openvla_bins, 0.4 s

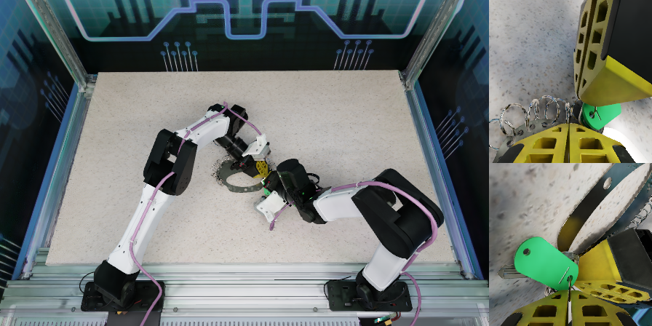R 79 46 1034, -37 -23 90, -71 -55 -44, 3. L 57 33 1064, 71 68 20, -47 67 -58, 2. Camera 953, -1 -50 -86

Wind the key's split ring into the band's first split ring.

130 128 129 127 129 128 0 129 126 127 129 130 126 0
